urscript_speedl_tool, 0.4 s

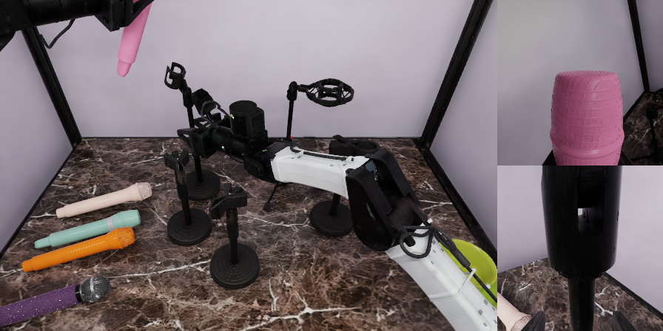R -148 450 684, -81 8 58, 58 0 81, 55. L -169 119 593, 67 5 74, 68 37 -63, 39. Camera 648, -1 64 77, 100 1 0

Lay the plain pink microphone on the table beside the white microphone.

speedl(in_tool([0.003, -0.001, 0.000, 0.00, 0.00, 0.00]), a=5) # right
rq_move(102) # right
speedl(in_tool([-0.117, -0.014, -0.016, -0.13, -0.24, -0.05]), a=5) # left
rq_move(255) # left
